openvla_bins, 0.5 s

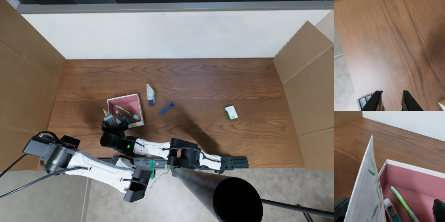R -290 37 764, -44 -70 56, 87 -48 10, 71. L -440 160 622, -53 9 84, 32 -90 30, 19. Camera 907, 0 -32 -95

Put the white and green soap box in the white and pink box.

125 126 128 128 124 117 231 128 128 128 128 128 128 53
